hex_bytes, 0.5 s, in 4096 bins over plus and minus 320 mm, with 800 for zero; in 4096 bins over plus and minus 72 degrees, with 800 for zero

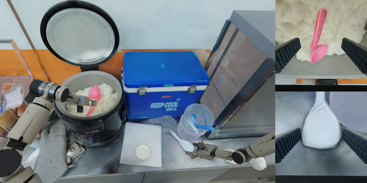R 378 976 391, -40 80 45, 75 0 67, 75. L -255 715 527, 0 87 50, -100 -1 2, 76. Camera 988, 3 75 66, 100 -4 0

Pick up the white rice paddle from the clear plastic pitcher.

7F88058127F9802809000800800800800800800009
